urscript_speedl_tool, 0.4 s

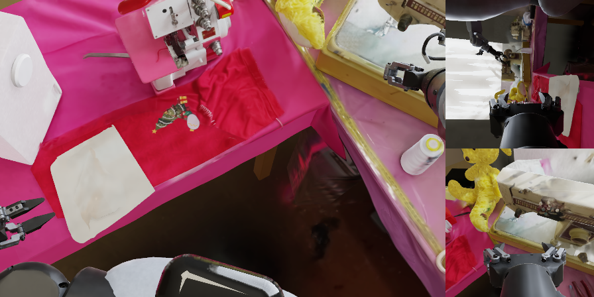R 334 877 441, 7 81 58, 99 2 -15, 90. L -310 967 221, 89 8 45, -3 99 -12, 74. Camera 1109, 0 95 32, 100 0 0

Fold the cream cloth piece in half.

speedl(in_tool([0.000, 0.000, 0.000, 0.00, 0.00, 0.00]), a=5) # right
rq_move(0) # right
speedl(in_tool([0.003, -0.042, -0.025, -0.12, -0.01, -0.01]), a=5) # left
rq_move(0) # left
